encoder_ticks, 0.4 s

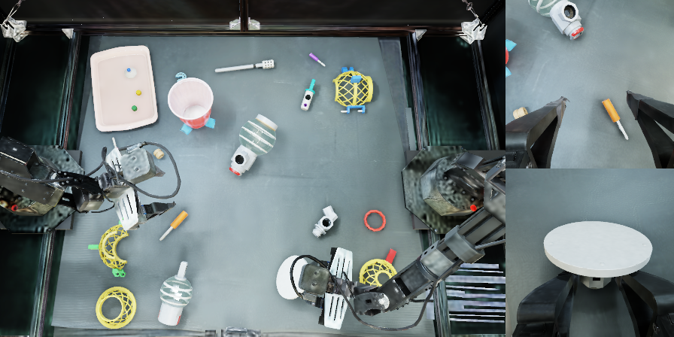R joints 47 12 38 -63 37 113, -204 -134 21, 14 59 -80, 97 -23 -1, 33. L joints -21 -25 55 51 31 -82, -28 156 133, 17 -66 -73, -93 -35 10, 59. Camera -207 -15 934, 27 -1 -96, 0 -100 1
2584,2182,2482,1328,2471,3339,33,1810,1767,2679,2625,2405,1118,59

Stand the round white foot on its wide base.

2582,2172,2476,1350,2477,3313,0,1810,1767,2679,2625,2405,1118,59
